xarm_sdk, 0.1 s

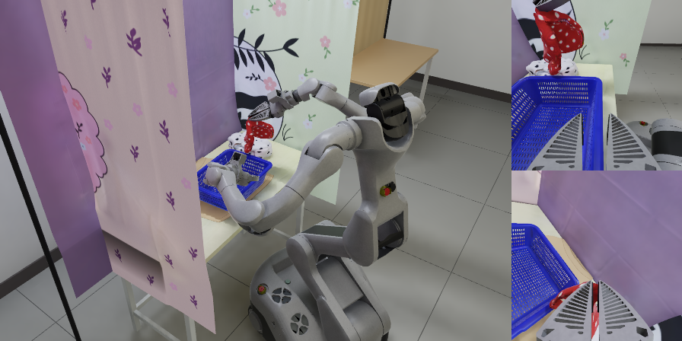R 537 22 298, 64 56 -53, 76 -37 52, 8. L 331 166 139, 35 -76 -55, -91 -41 -1, 44. Base. Camera -993 1107 1282, 67 -48 -56, -59 -81 0
right.set_servo_cartesian([536.8, 22.3, 298.2, 135.5, -41.6, 97.0])
right.set_gripper_position(59)
left.set_servo_cartesian([330.8, 166.4, 139.4, -179.0, -56.6, -66.6])
left.set_gripper_position(310)
base.move(0.0, 0.0, 0.0)

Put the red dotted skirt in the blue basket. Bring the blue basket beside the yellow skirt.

right.set_servo_cartesian([523.4, 41.0, 298.4, 136.0, -41.6, 100.4])
right.set_gripper_position(0)
left.set_servo_cartesian([330.5, 184.1, 154.1, -177.8, -57.1, -63.8])
left.set_gripper_position(324)
